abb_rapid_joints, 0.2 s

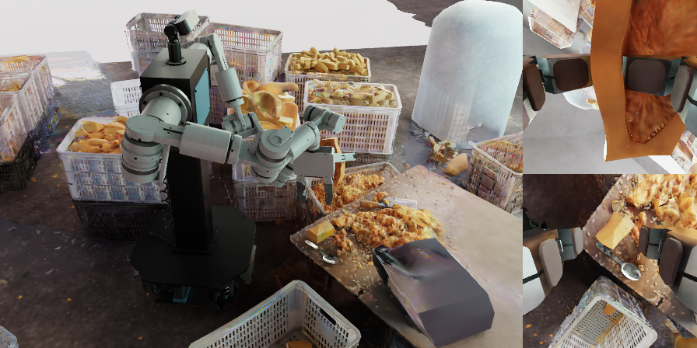R joints -15 94 18 -57 69 84 -26, 522 14 525, 11 20 -97, 98 -16 8, 89. L joints -110 -108 151 -50 50 104 36, 652 398 486, 54 74 -40, -83 36 -43, 4. Camera 456 -1499 1675, -9 82 -56, 99 10 0
T_ROB_R: MoveAbsJ [-14.6,93.8,17.8,-56.7,68.9,84.2,-26.4], vmax, fine, tool0;
T_ROB_R: g_MoveTo 89.3;
T_ROB_L: MoveAbsJ [-109.8,-107.6,150.8,-49.6,50.4,104.4,36.1], vmax, fine, tool0;
T_ROB_L: g_MoveTo 4.5;

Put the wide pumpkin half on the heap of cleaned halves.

T_ROB_R: g_MoveTo 88.8;
T_ROB_L: MoveAbsJ [-109.1,-108.1,147.1,-63.1,41.7,105.9,37.6], vmax, fine, tool0;
T_ROB_L: g_MoveTo 0.0;
